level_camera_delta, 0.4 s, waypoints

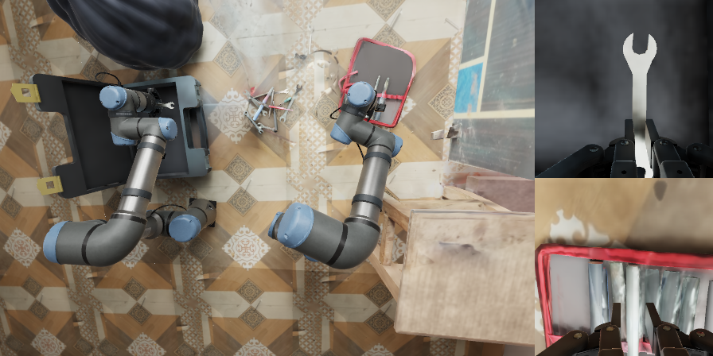R 290 1119 77, 34 94 -8, -91 34 21, 22. L -597 1093 95, 0 100 0, 3 0 100, 11. Camera 1175, -11 97 -20, 99 12 0

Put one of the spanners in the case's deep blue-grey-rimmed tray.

R500500500500500500499 L485547495500486499489
